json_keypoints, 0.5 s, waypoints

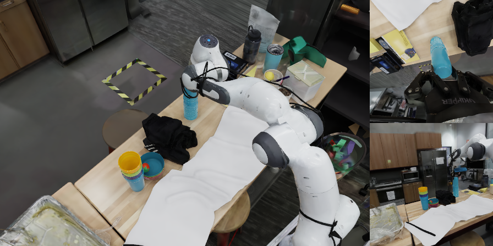R 787 -132 235, 30 -5 -95, 17 99 0, 53. Camera 79 520 1262, 44 -38 -81, -66 -75 0
{"arm": {"points": [750.9, -125.8, 349.6, 781.0, -167.5, 235.2, 793.3, -95.5, 235.5]}}

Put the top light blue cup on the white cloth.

{"arm": {"points": [709.6, -116.7, 476.7, 743.3, -139.4, 362.6, 748.7, -106.6, 362.5]}}
